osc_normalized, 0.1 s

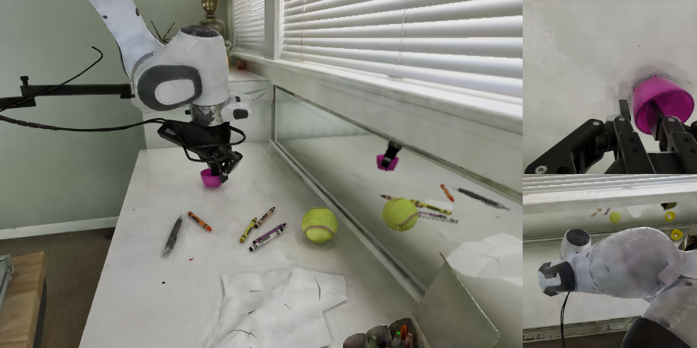R 528 254 34, 17 30 -94, -51 84 18, 24. Camera 286 -483 344, 40 84 -37, 90 -43 0

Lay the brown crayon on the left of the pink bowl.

[-0.001, -0.042, 0.085, -0.017, 0.011, 0.005, 0.45]
